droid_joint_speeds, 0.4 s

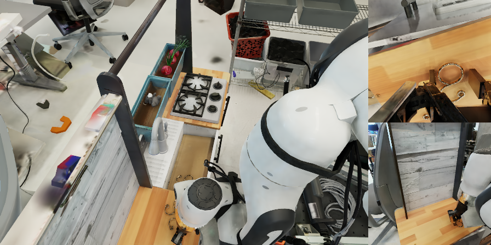R joints 26 54 -7 -120 0 182 34, 527 156 125, 15 -4 -99, 22 98 0, 49. Camera 453 380 945, 19 -61 -77, -95 -30 0

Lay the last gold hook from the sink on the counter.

[0.02, -0.24, -0.02, -0.16, 0.00, -0.07, -0.02, 0.46]
